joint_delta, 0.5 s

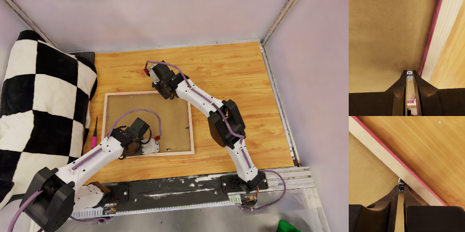R joints 35 138 115 -37 -3 -7, 453 19 29, 37 34 -86, 68 -73 1, 7. L joints -38 88 46 -49 0 49, 181 197 25, 0 1 -100, -100 -4 0, 7. Camera 59 -8 844, 32 -2 -95, -8 -100 -1

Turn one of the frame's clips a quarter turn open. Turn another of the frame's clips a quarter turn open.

R480538568406364239493 L503498479518500527493
